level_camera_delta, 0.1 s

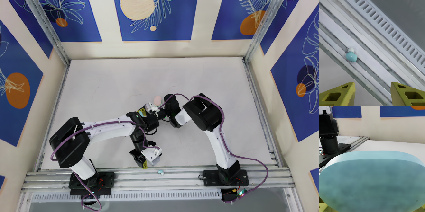R -112 876 438, -94 3 -35, -35 2 94, 58. L -54 877 230, 29 78 -55, -71 -21 -67, 35. Camera 961, -1 86 52, 100 1 0

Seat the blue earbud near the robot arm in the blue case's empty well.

R498499498500499500460 L521516508512526488501
